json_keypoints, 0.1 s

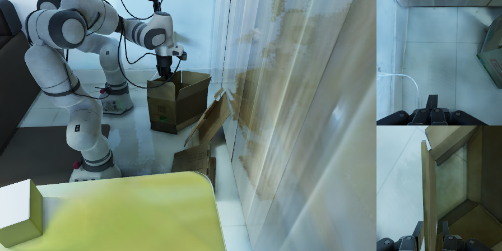R 287 113 265, 0 0 -100, 54 -84 0, 26. L 267 365 488, 15 0 -99, 1 -100 0, 1. Camera 340 -1027 985, 4 75 -66, 100 -5 0
{"right": {"points": [286.8, 112.3, 384.8, 274.5, 132.2, 264.8, 299.6, 93.1, 264.7]}, "left": {"points": [249.2, 365.3, 606.5, 267.5, 354.6, 487.9, 267.4, 375.2, 487.8]}}

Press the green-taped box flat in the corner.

{"right": {"points": [286.8, 112.3, 384.8, 281.6, 121.1, 264.8, 292.5, 104.2, 264.7]}, "left": {"points": [249.4, 365.1, 606.6, 267.6, 354.6, 488.1, 267.4, 374.8, 488.0]}}
